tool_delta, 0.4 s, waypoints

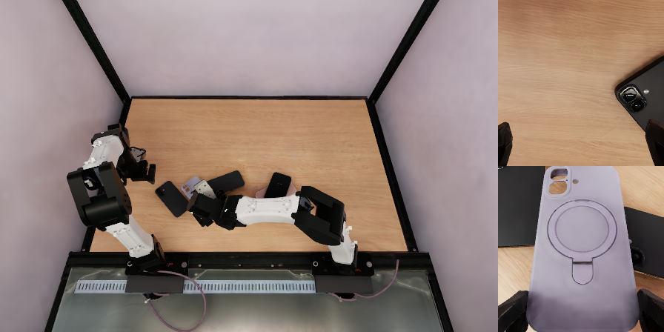R -138 893 353, -37 78 50, 76 -5 64, 76. L -391 886 438, 0 100 -5, 100 0 7, 93. Camera 962, 1 87 49, 100 -1 0

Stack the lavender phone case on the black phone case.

R444627427486515522459 L473569511498505443501
